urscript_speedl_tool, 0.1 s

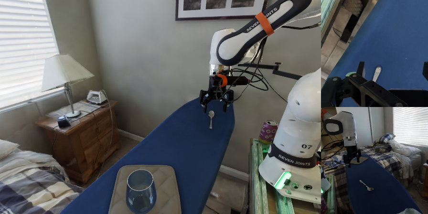R 247 345 654, -1 99 -12, -100 -2 -6, 88. Camera 454, -1 43 90, 100 1 0

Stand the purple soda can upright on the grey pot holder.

speedl(in_tool([-0.054, -0.136, -0.008, 0.00, 0.05, 0.17]), a=5)
rq_move(0)
